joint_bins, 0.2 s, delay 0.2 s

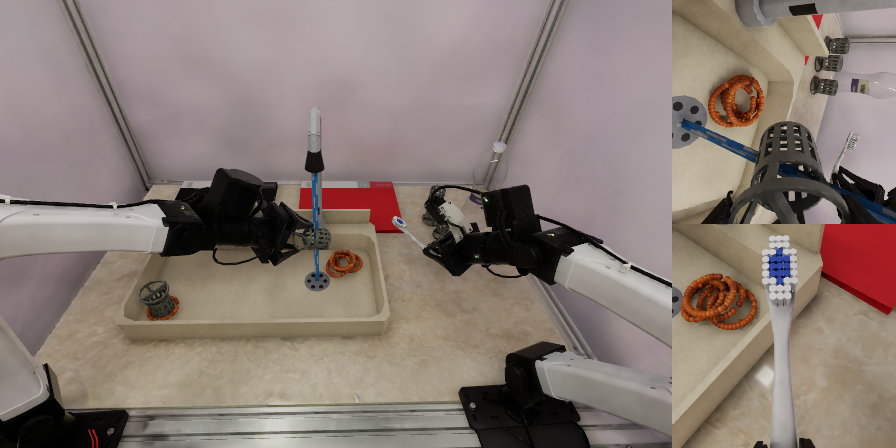R joints 16 50 35 -27 -16 -15, 256 -279 155, 62 46 -64, 60 -80 0, 12. L joints -53 98 68 -3 5 -86, 288 -9 175, 43 -72 -54, 27 -47 84, 56. Camera -199 -35 638, 75 -7 -66, -7 -100 2

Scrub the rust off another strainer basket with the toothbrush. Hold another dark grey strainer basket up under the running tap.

115 132 114 137 122 115 0 128 128 128 128 128 128 44
